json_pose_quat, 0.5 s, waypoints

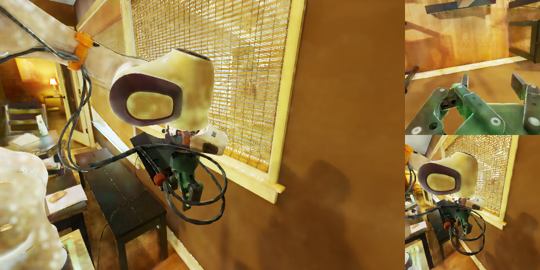R 297 -131 86, 5 20 -98, 17 96 21, 64. Camera 57 -457 384, 67 68 -30, 72 -69 2
{"arm": {"position": [0.297, -0.131, 0.086], "rotation": [0.017, 0.086, 0.991, 0.104], "gripper": 0.064}}

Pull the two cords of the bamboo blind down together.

{"arm": {"position": [0.435, -0.096, 0.232], "rotation": [0.174, 0.062, 0.981, 0.058], "gripper": 0.050}}
